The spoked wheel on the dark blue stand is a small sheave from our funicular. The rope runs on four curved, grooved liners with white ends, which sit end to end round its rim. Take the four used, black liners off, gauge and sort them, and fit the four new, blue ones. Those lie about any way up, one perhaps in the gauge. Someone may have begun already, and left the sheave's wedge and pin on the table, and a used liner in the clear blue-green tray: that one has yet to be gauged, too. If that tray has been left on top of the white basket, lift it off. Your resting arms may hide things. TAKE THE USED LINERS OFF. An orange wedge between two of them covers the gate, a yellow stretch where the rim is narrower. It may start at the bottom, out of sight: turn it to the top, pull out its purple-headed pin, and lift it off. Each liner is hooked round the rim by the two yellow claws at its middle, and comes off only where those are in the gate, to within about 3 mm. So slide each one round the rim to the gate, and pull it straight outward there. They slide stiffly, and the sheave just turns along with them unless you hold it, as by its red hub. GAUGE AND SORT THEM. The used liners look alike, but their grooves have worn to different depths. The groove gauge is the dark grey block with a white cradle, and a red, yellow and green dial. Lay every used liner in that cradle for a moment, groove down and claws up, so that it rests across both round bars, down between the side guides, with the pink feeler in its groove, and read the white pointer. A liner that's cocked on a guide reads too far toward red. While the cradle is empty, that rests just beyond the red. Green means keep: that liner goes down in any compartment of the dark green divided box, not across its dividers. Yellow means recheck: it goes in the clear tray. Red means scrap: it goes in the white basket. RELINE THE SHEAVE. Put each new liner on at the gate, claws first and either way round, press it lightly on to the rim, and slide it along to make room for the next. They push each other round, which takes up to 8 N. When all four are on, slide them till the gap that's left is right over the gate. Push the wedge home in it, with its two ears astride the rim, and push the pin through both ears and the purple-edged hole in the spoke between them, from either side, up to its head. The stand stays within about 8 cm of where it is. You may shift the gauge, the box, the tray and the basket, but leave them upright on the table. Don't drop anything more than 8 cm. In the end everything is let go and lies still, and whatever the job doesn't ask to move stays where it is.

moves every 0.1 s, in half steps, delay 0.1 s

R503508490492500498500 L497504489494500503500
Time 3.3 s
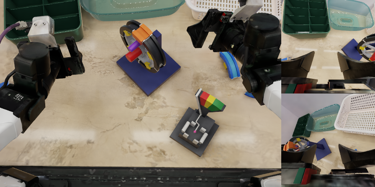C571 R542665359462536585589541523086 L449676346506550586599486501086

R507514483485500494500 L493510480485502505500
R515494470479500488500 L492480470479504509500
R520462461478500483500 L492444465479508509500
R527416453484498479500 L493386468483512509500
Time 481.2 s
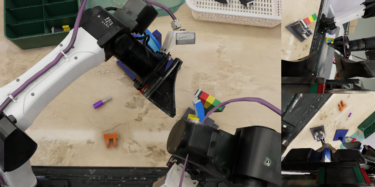C571 R525662282469593517425465556015 L518652299573547451519417447062

R473516482513490510490 L512498491491506499500
R478518478512490507490 L509492492492506498500
R481516477509490508490 L509492489492506498500
R482512483509492508490 L507496488489506498500
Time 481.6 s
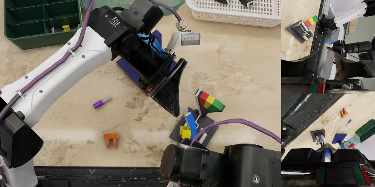C571 R522667277469593518420464548015 L520653299573547450518417447062

R485510489508494509490 L505498487488506500500
R486504492508496509490 L505498487488504500500
R488498497507498511490 L505498487488504500500
R488498497507498508490 L504496489491504499500
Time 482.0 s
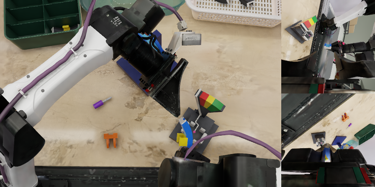C571 R521670274469594517418465544015 L520654299572547449517417447062

R490500497507498508490 L502496492493502500500
R492504493506496506490 L500496496
R493506492506496506490
R492500498505498507490
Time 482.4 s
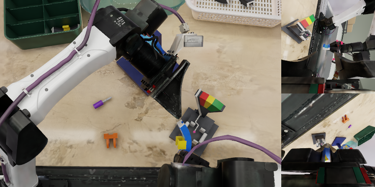C571 R521671272469594517416465542015 L521653298571545446516415451062

R492498502507500508490
R493494505507502508490
R493494505507502508490
R493494505506502510490
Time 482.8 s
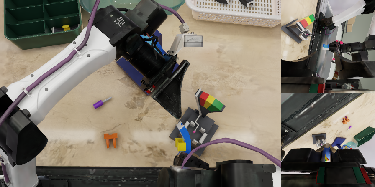C571 R521671271470594517415466541015 L521653297571545446516415451062

R493494505504500509490
R493494505505500507490
R494492503503500506490
R496496502
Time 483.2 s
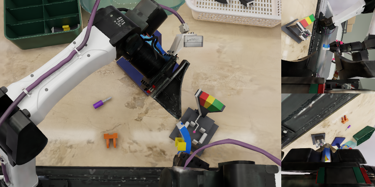C571 R521671272467593518417463541015 L521653297571545446516415451062

hold
hold
hold
hold
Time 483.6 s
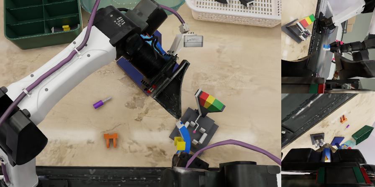C571 R520671272466592519417461540015 L521653297571545446516415451062

hold
L510498510506496494500
L520496521510492490500
L520492518516484484500
L515488511521478480500
L510490490519480483500
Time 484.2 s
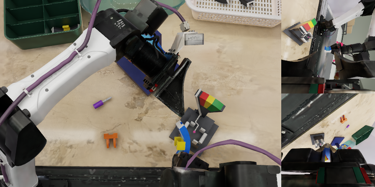C571 R520671272466592519417461540015 L523655299574544449516415451062

L515490481521484484500
L521494487517488487500
L522514490510492494500
L521520496508492498500
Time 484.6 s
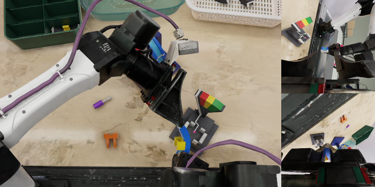C571 R520671272466592519417461540015 L523653293579541455514416447062

L518520497507494500500
L514516492507496500500
L510508494507496500500
L507508495507498500500
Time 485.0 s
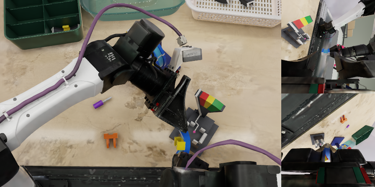C571 R520671272466592519417461540015 L525656291579542456515416448062

L506508494507498500500
L504510493505498499500
L503510495505498499500
L503506499507496500500
